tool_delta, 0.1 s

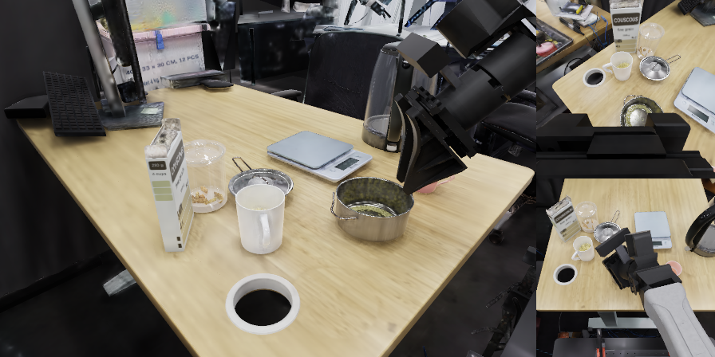R 191 235 404, -69 72 6, 8 0 100, 30. Camera 348, -1 49 87, 100 2 0

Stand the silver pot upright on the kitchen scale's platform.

R492496515503501497499
